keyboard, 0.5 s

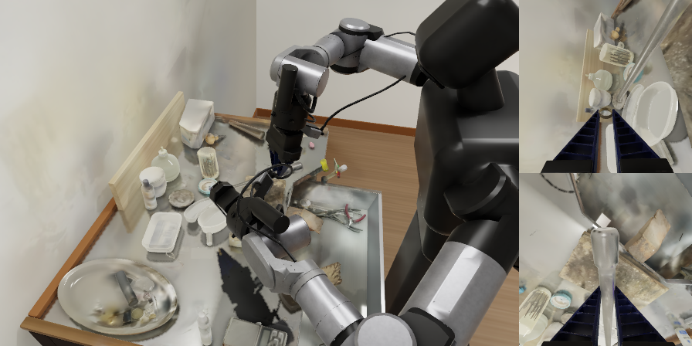R 53 663 723, -7 100 -4, 47 0 -89, 19. L -108 649 639, -47 32 82, 48 87 -7, 20. Camera 777, 0 68 74, 100 -1 0

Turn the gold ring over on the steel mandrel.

R> x19 L> f1 s1 k11 e8 j19 x12
